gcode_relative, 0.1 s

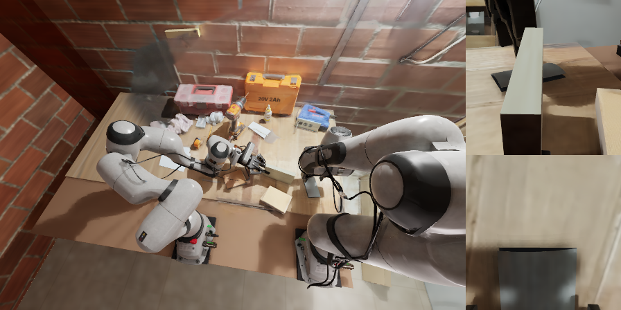R 300 -276 50, -13 -2 -99, 19 -98 -1, 76. L 326 -48 51, -25 -91 -33, -96 27 0, 20. Camera -99 20 929, 49 13 -86, 14 -99 -7

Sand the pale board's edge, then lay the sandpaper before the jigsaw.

T1 G91 G1 X0.1 Y0.0 Z0.6 A0.0 B0.0 C0.0 S75.7
T2 G91 G1 X0.0 Y0.0 Z0.0 A0.0 B0.0 C0.0 S0.3
